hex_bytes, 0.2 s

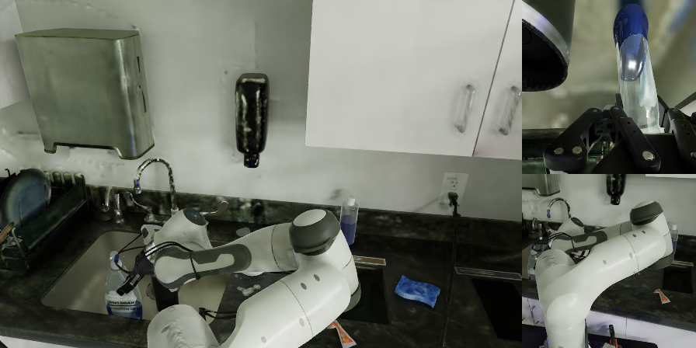R -407 818 884, -67 74 3, -13 -8 -99, 41. Camera 835, 0 45 89, 100 0 0

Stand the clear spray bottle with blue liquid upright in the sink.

87280282E80D803808FB2
